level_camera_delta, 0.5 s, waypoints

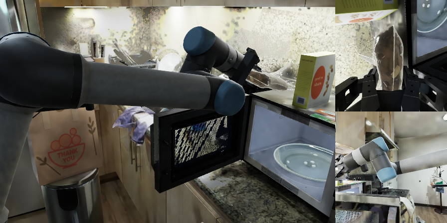R 275 214 874, 70 46 55, -48 87 -11, 41. Camera 580, 0 36 93, 100 0 0

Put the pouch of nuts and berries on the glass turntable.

R470499481500500500461
